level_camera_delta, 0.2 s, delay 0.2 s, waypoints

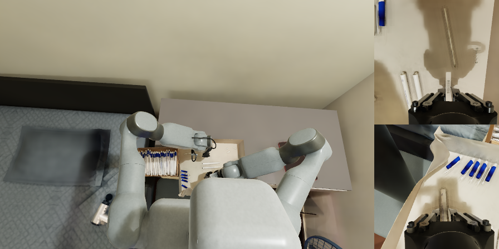R 105 1278 125, -36 93 -11, -36 -3 93, 18. L 136 1279 306, 21 98 0, 2 0 100, 12. Camera 1289, 1 93 36, 100 -1 0

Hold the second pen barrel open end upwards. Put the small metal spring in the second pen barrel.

R501491501500500500482 L499491500500500500488
